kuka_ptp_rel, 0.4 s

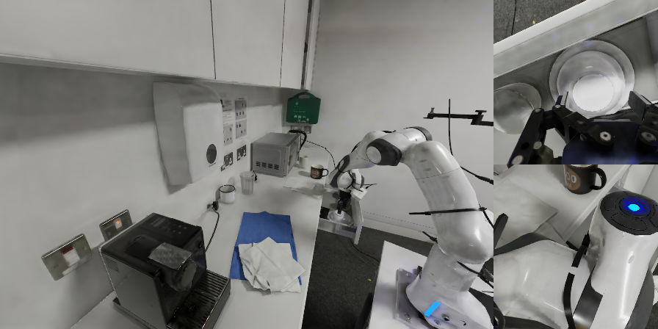R joints -16 37 -28 -117 30 146 -58, 413 -414 -128, -1 0 -100, 10 100 0, 87. Camera 228 782 606, 60 -71 -36, -76 -65 0

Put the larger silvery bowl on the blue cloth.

PTP_REL {A1 -0.94, A2 1.45, A3 1.05, A4 0.78, A5 0.57, A6 0.80, A7 -0.38}
